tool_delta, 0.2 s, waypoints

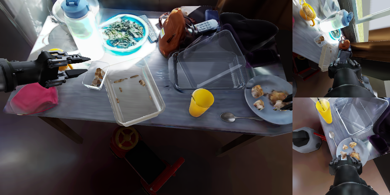R 483 608 275, -18 98 10, 42 -1 91, 28. L -169 413 308, 67 52 53, 42 -85 31, 39. Camera 697, -1 89 45, 100 1 0

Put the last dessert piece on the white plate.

R494502505500501502498 L498502498500501498501
